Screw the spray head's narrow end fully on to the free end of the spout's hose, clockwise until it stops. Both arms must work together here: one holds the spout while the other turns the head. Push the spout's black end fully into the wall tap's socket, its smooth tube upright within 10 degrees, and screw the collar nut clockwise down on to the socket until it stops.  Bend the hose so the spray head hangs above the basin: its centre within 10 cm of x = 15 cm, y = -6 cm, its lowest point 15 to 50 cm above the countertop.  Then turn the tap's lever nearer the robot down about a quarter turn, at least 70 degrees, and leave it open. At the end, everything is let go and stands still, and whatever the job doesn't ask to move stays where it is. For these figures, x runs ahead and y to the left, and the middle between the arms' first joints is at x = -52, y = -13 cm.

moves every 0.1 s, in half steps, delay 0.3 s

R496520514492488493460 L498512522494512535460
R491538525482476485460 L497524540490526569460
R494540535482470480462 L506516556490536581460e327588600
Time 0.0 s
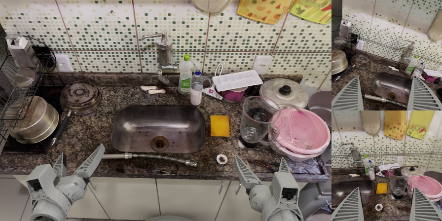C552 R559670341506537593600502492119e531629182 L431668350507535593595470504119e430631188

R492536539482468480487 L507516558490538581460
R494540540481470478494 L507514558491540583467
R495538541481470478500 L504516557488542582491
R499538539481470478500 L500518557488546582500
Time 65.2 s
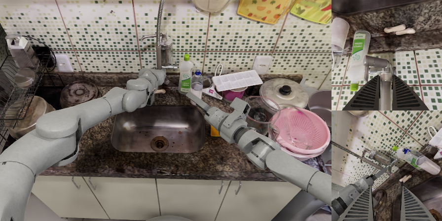C552 R519689415448524582553584509068e601641272 L486702470523548585403501525030e434612335

L502498499501518502500
L502498499501516502500
L503498501500514500500
L501498502501510502500
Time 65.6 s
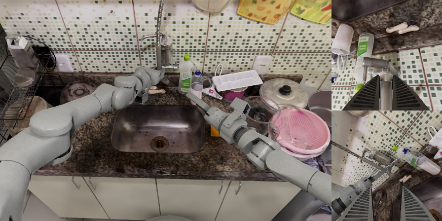C552 R519689415448524582553584509068e601641272 L486702470533549581407501537030e432611335

hold
hold
L503498501501502502516
L503498501501502502516
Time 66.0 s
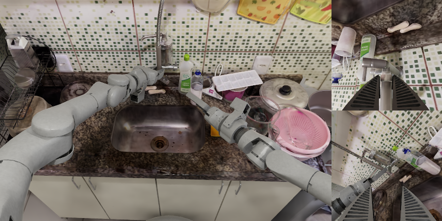C552 R519689415448524582553584509068e601641272 L486702470539549578410501544030e433611335

L498498501501500502510
L495498503
L496498502
hold
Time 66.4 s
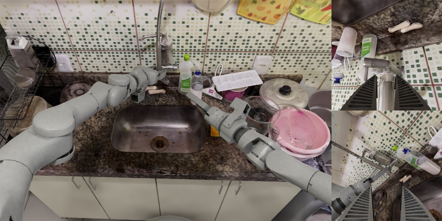C552 R519689415448524582553584509068e601641272 L487702470540549578411501545044e433611335

hold
L498500501498496501500
L498500501498494501500
L500500500496488500500
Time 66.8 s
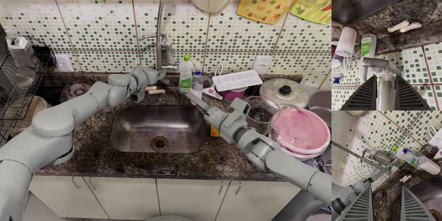C552 R519689415448524582553584509068e601641272 L487702470540549578411500545044e433611335

L498498501494482501500
L502498499494480501500
L504498498493478499500
L507500496495476498500
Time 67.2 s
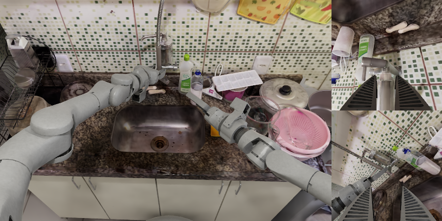C552 R519689415448524582553584509068e601641272 L486702471534550580408499539044e433610335

L510500497497474499500
L511506494501474497500
L508508493504476498500
L505510493504478498500
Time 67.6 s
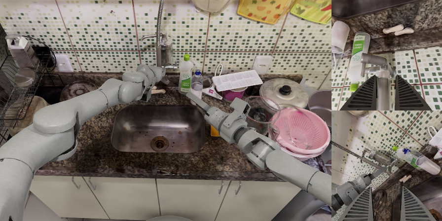C552 R519689415448524582553584509068e601641272 L485701471520553583403499524044e435609335

L505510493504480498500
L505510493503486496500
L505508493503490496500
L500508496501492497500
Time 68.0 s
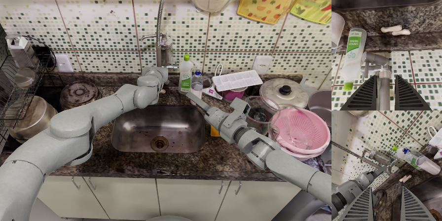C552 R519689415448524582553584509068e601641272 L485701471505549587400499506044e444612334

L502508495
L503506496497498499495
L501504497497500499495
L501504497499500498495
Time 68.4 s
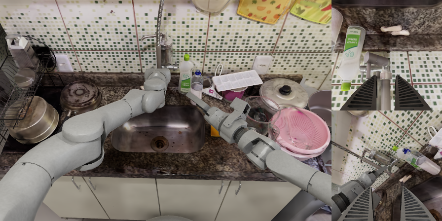C552 R519689415448524582553584509068e601641272 L485701471502548588400500502044e449613332

L499502498500498500495
L497502499500498500495
L501502497500500500495
L499502498500500500495
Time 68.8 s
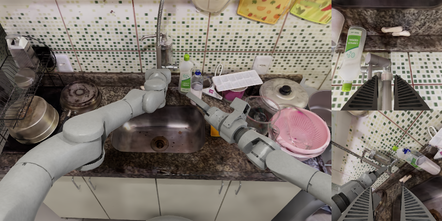C552 R519689415448524582553584509068e601641272 L486701471502548587400500502038e449613332

L498502501500500500495
L500502500500500500495
L502500499500500500495
L502500499500500500495
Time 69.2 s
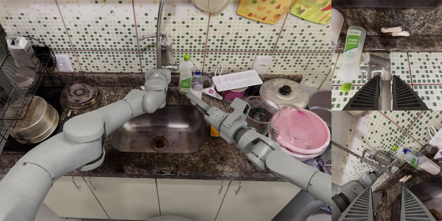C552 R519689415448524582553584509068e601641272 L485702471501548587400500501030e449613332

L502500499500500500495
L502500499500500500509
hold
hold
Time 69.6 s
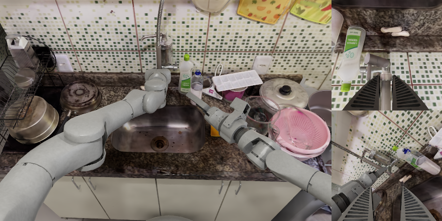C552 R519689415448524582553584509068e601641272 L485702471501548587400500501030e450613332

hold
L502500499500504500500
L502500499500506500500
L502500499500510500500
L503500501498514501500
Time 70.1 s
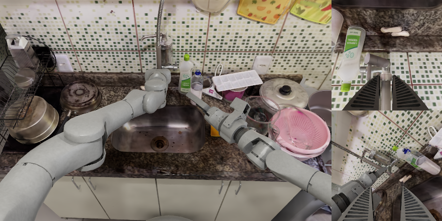C552 R519689415448524582553584509068e601641272 L485702471501548588400500501030e449613332

L503500501498520501500
L503500501501522502500
L502500499501524502500
L502500499501524502500
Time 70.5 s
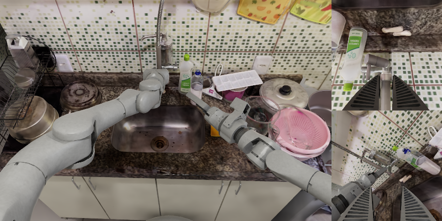C552 R519689415448524582553584509068e601641272 L485702471509549587400501510030e441613334

L502498499499524503500
L503498501499524503500
L503498501500522500500
L503498501500522500500
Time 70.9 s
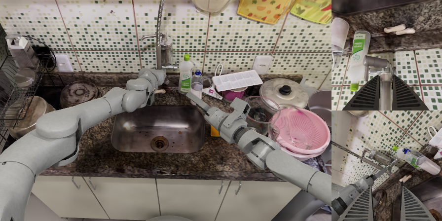C552 R519689415448524582553584509068e601641272 L486702470521548585403501523030e434612335

L502498499501520502500
L502498499501518502500
L503496501501512502500
L503496501501508502500
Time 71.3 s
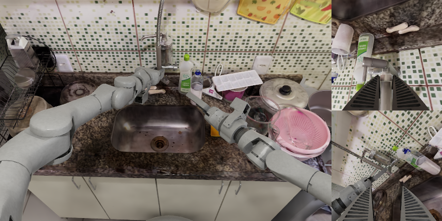C552 R519689415448524582553584509068e601641272 L486702470534549580408501539030e432611335

L503496501501506502500
L503496501
L504496503
L503498501
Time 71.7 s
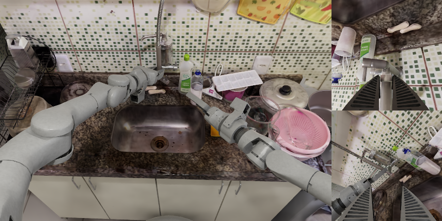C552 R519689415448524582553584509068e601641272 L486702470539549578410501544030e432611335

L503498501
L503496501
L503496501
hold
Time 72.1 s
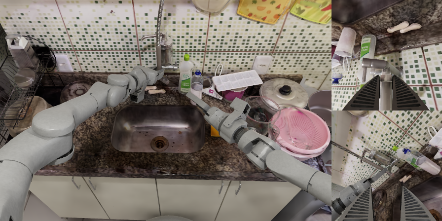C552 R519689415448524582553584509068e601641272 L486702470539549578410501544030e433611335

hold
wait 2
L503498501500500500518
L503498501500500500518
L498500501500500500511
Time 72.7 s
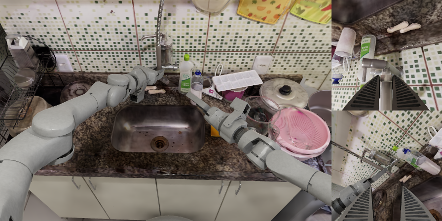C552 R519689415448524582553584509068e601641272 L486702470539549578411500545030e433611335

L496502500
hold
hold
hold
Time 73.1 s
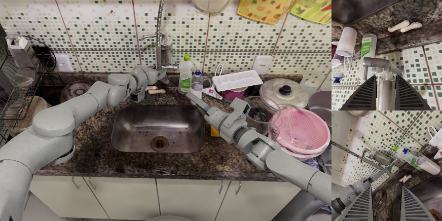C552 R519689415448524582553584509068e601641272 L487702470540549578411501545045e432611335

L490484485
L481468469
L476454461498498496500
L468454463496494493500
L472440461490486474500
L474428462485478456500
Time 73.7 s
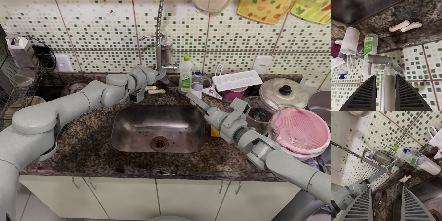C552 R519689415448524582553584509068e601641272 L486698466540548578411501546046e421608335

L474420462478470439500
L475420459474466428500
L478418460470468425500
L480424459469468423500
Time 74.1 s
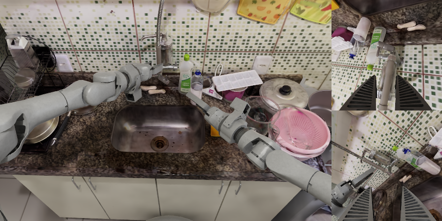C552 R519689415448524582553584509068e601641272 L483681458543544579411532531046e401603329

L483422466468470422500e444522449
L486428467466472423500
L491436471463476425500
L496430477464478422500
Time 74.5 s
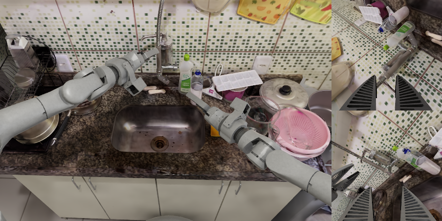C552 R519689415448524582553584509068e601641272 L481662452547535581434575506046e388604321

L501420486465480421500
L504426486464482422500
L508424493462484423500e495534482
L511424499462486423500e505542488
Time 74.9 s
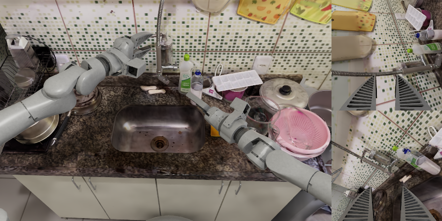C552 R519689415448524582553584509068e601641272 L480644448551526582487597477046e381607314

L521438497458490420500
L524432503458492420500
L524424507458494420500
L525424512458494420500
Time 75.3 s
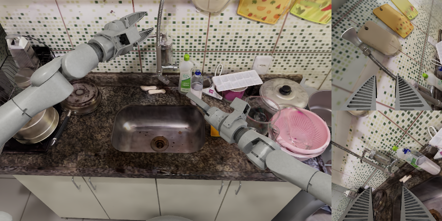C552 R519689415448524582553584509068e601641272 L480624449554517582543579456046e381612311

L519462505475498454500
L515500498491500487500e519522505
L507508496e509514500
L507506496
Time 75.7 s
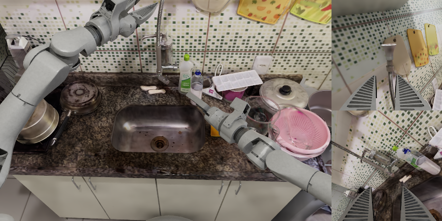C552 R519689415448524582553584509068e601641272 L484606451557508582577530444046e385619313

L505504497
L504502498
hold
hold
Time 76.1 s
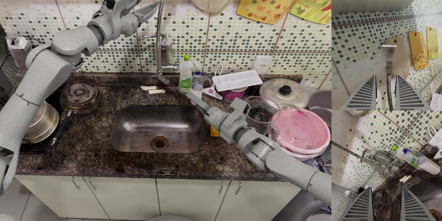C552 R519689415448524582553584509068e601641272 L484607451556509582577529444046e387621313

L519502517501502502500
L534502532
L527490528504500503500
L522486524
L522490524
L522492522
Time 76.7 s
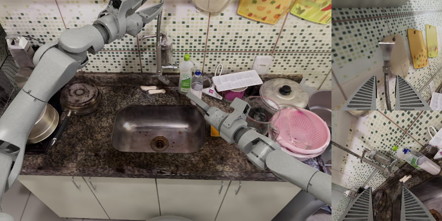C552 R519689415448524582553584509068e601641272 L489609455557510582576530443046e391620317

L517490518503502501500
L513492516
L509492513
L509494511
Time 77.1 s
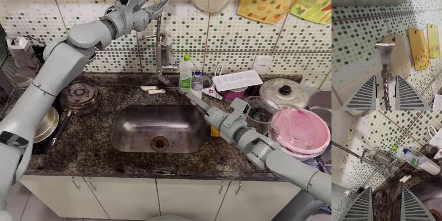C552 R519689415448524582553584509068e601641272 L492609458557510582576531443046e394619320

L508494510
L508494510
L509494509
L507494508
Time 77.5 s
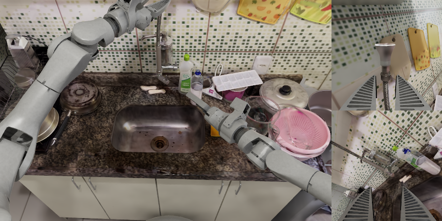C552 R519689415448524582553584509068e601641272 L494609461557510581576532443046e397618322

L505494504503500501492
L502494504503500501492
L501494502502500499484
L501494502502500499484
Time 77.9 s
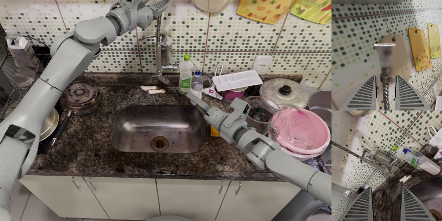C552 R519689415448524582553584509068e601641272 L495609462557509581576532443044e398617323

L500494500500500500484
L500496500500500500485
L500496500500500500492
L500498500500500500486
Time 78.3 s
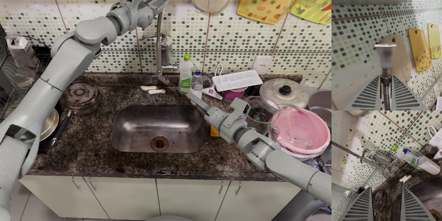C552 R519689415448524582553584509068e601641272 L495609462557509581576532443023e398617323

L500498500500500500492
L500498500500500500492
L500498500500500500492
hold
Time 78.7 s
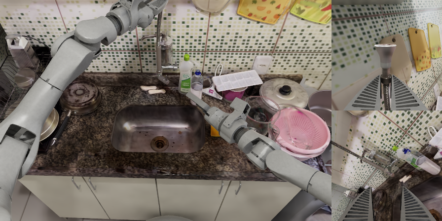C552 R519689415448524582553584509068e601641272 L495609462557509581576532443023e398617323

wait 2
L509502491511504512490
L516508480518508524490
L516510475524512530490
L512512475524512530490
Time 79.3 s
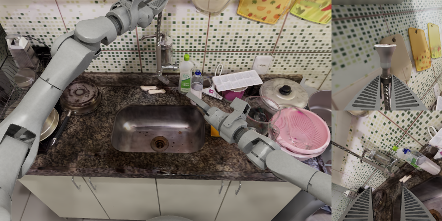C552 R519689415448524582553584509068e601641272 L496609462558509581574536443023e397617323

L510514476524510530490
L509516475524510530490
L507520476525512529490
L505520477525512529490
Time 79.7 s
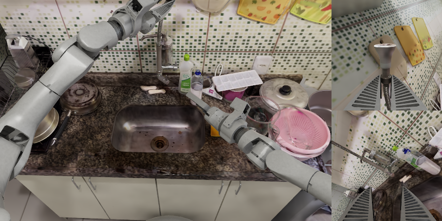C552 R519689415448524582553584509068e601641272 L499611457562509578561556445023e395615322

L503522476525510529490
L501524477525510529490
L501528477525512529490
L497528479525512529490
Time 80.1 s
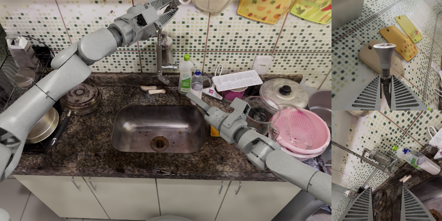C552 R519689415448524582553584509068e601641272 L502614452567508574543577453023e391613320

L493530479527510528490
L491530480526510527490e487502489
L489532481526510527490
L489536481526510527490
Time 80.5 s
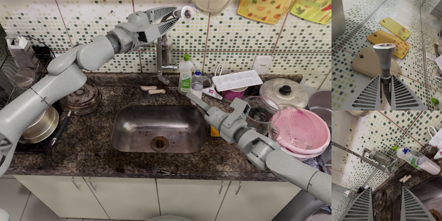C552 R519689415448524582553584509068e601641272 L503618446571508570523591466023e389611319

L486538483528510526490
L483538486528510526490
L482538487528510526490
L480536488528510526490
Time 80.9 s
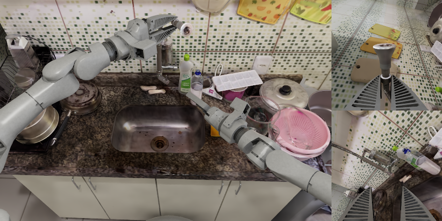C552 R519689415448524582553584509068e601641272 L502624441576508565501599487023e386610317

L478534489528510526490
L477534492528508526490
L476534493530508525490
L474536494530510522490
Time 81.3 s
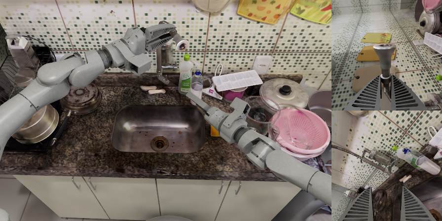C552 R519689415448524582553584509068e601641272 L501629438579508561486599506023e385609317

L473534497528508521490
L477528499521506518490
L480522502518504515490
L484516504509502509490
